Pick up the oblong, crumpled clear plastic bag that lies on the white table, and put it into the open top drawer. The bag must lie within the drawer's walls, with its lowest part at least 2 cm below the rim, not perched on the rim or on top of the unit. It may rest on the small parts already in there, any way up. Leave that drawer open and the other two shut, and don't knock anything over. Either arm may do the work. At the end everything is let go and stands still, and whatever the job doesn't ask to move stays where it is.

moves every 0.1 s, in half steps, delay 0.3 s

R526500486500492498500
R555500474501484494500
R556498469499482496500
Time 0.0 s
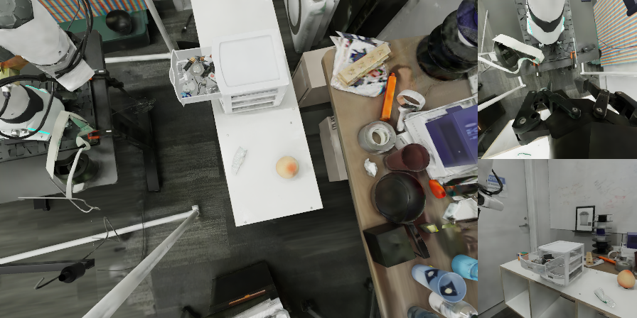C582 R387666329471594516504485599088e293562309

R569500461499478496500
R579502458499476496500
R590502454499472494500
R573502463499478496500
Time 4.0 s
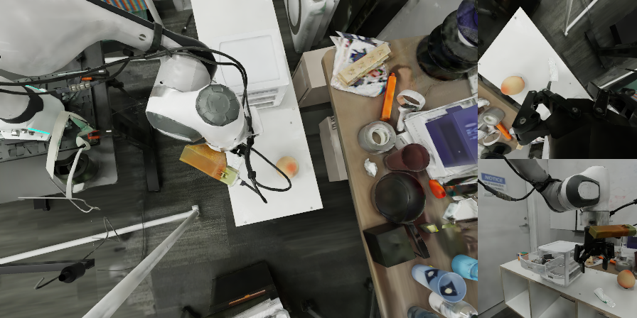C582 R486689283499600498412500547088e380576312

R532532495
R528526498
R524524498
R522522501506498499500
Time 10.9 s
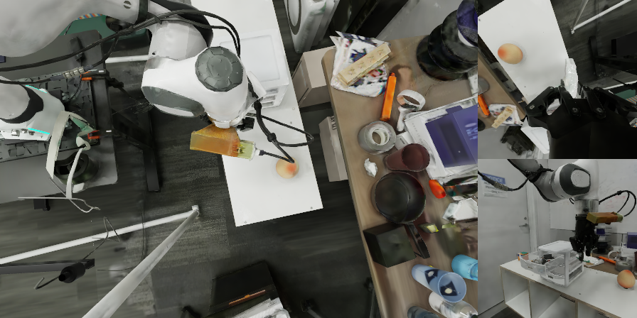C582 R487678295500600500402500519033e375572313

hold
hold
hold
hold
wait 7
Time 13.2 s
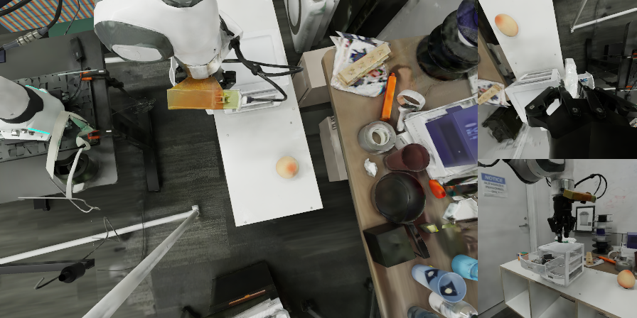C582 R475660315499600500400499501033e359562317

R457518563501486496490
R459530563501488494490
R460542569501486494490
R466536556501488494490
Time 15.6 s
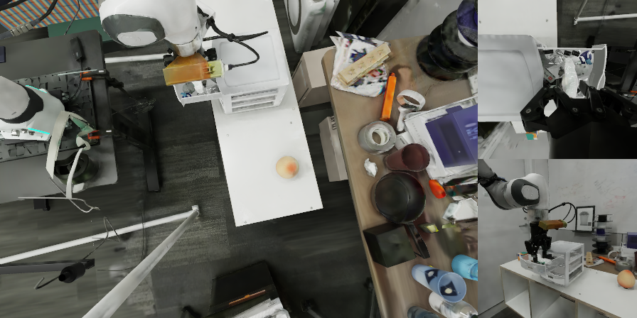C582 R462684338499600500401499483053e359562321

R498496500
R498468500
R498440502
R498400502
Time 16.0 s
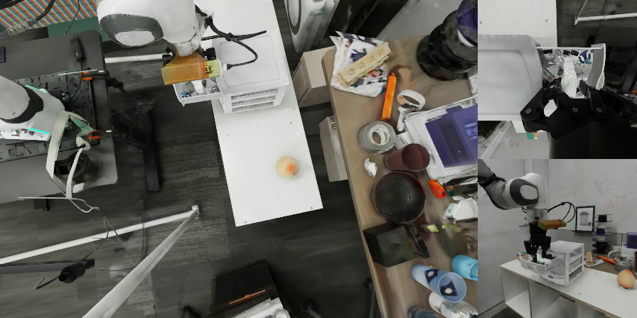C582 R462684338500600500401500484053e358562321

R496368501
R496358501501500504535
R498362500501500504535
R498408500499500506533
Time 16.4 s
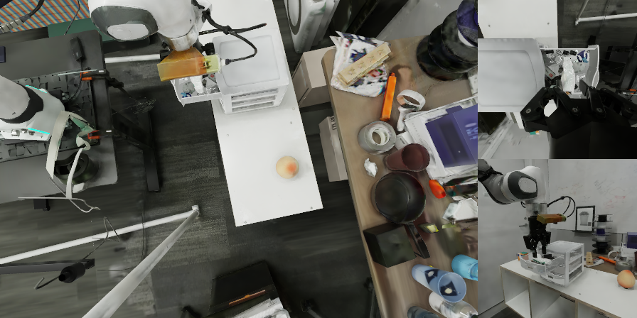C582 R462676338502600500401502484053e354560320

R498454502499500506524
R500488502499500508516
R502504502499500508507
R502506500499500508500
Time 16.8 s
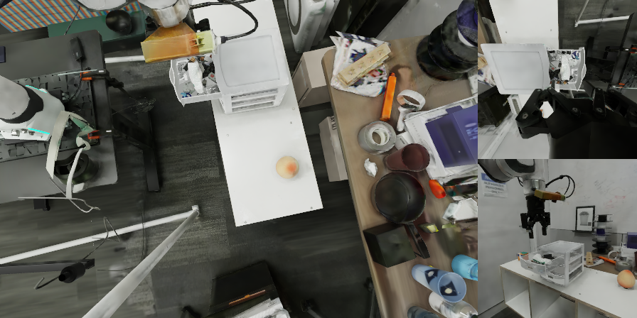C582 R462656338503600500401503484077e346557319

R504506501499500506500
R506504501
R508502501
R506500501
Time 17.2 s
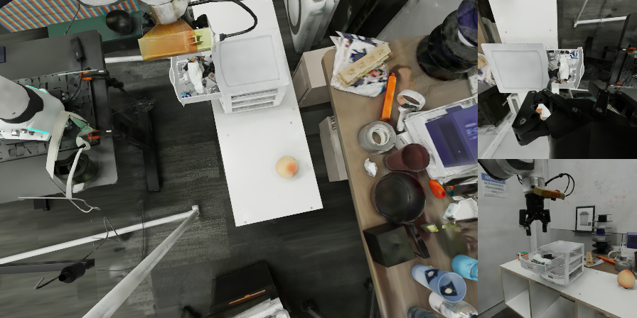C582 R461656338502600500401502484088e345557319

R504498501
hold
hold
hold
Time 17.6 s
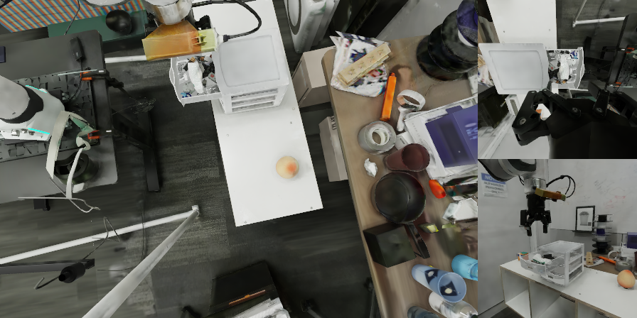C582 R462656338500600500401500484088e347558319

hold
hold
hold
hold
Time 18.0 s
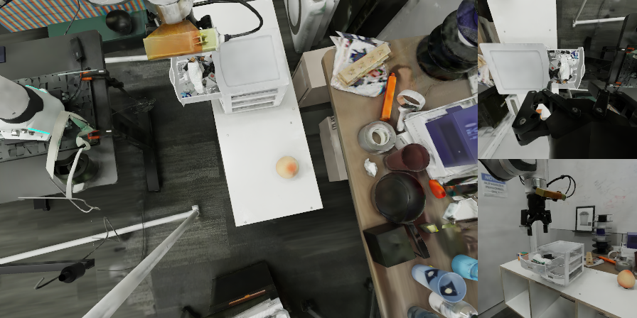C582 R462656338500600500401500484088e348558319

hold
hold
hold
hold
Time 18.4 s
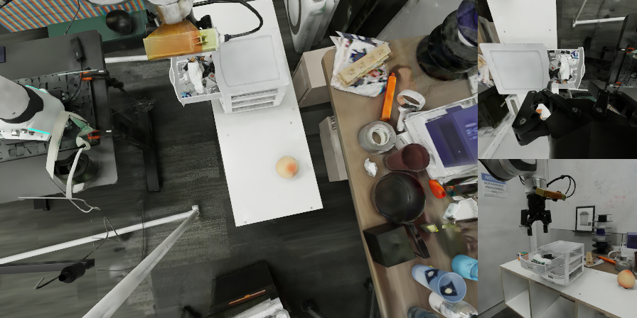C582 R462656338500600500401500484088e348558319

hold
hold
hold
hold
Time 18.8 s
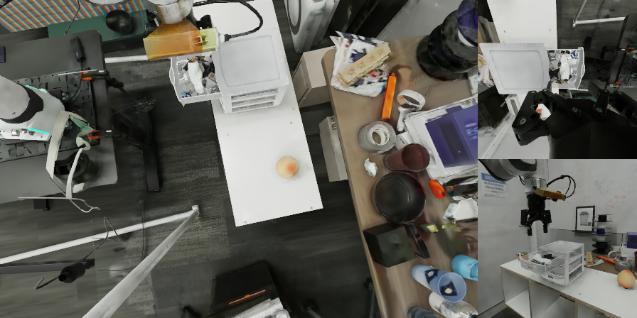C582 R462656338500600500401500484088e348558319

done
